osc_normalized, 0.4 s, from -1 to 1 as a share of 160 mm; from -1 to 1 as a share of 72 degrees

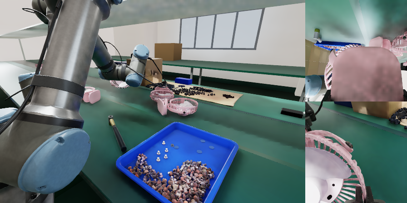R 542 211 161, 19 80 -58, 90 -37 -22, 7. L 460 365 193, 15 -94 -29, 98 19 -11, 80. Camera 162 -717 365, 46 82 -34, 87 -49 0

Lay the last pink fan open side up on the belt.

[-0.042, -0.034, 0.088, -0.210, -0.011, -0.105, 1.00, -0.011, -0.009, 0.027, -0.052, 0.410, 0.130, 0.08]
